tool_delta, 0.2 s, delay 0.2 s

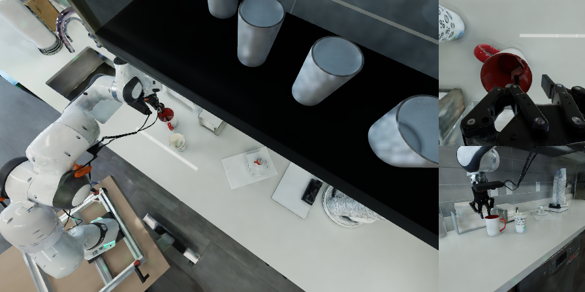R -336 854 478, 8 99 -7, -83 11 55, 41. Camera 982, 0 95 30, 100 0 0

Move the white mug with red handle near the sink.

R497502521496498500499
